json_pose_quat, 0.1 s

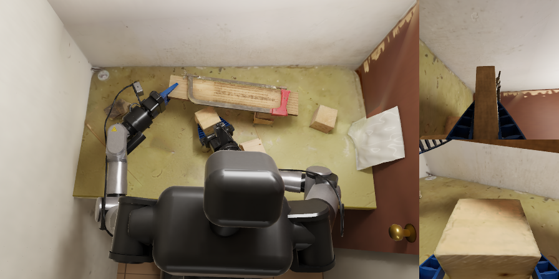R 418 52 74, 83 47 -28, 49 -87 -3, 80. L 509 180 193, 77 -64 -4, 0 -7 100, 21. Camera -27 28 1275, 30 1 -96, 4 -100 0
{"right": {"position": [0.418, 0.052, 0.074], "rotation": [0.163, -0.778, -0.192, -0.576], "gripper": 0.080}, "left": {"position": [0.509, 0.180, 0.193], "rotation": [0.620, 0.661, 0.287, 0.310], "gripper": 0.021}}

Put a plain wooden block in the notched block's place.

{"right": {"position": [0.444, 0.064, 0.056], "rotation": [0.128, -0.783, -0.154, -0.589], "gripper": 0.040}, "left": {"position": [0.509, 0.179, 0.193], "rotation": [0.619, 0.661, 0.287, 0.311], "gripper": 0.000}}
